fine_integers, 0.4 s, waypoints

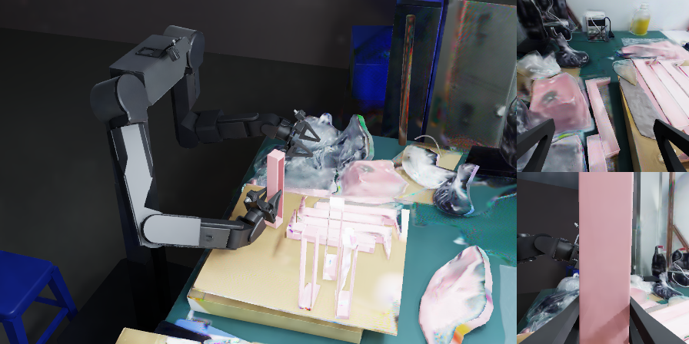R 387 4 228, 27 89 38, 96 -29 -1, 38. L 441 279 243, 94 1 -35, 1 -100 -1, 99. Camera 854 -1473 1361, -27 78 -56, 94 33 0
38699,429,22845,-10876,-8013,-16100,3791,44068,27872,24308,-25719,-115,-17834,9930

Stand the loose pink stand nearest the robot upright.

38555,470,21566,-10902,-8034,-16004,0,44069,27871,24307,-25720,-117,-17838,9930
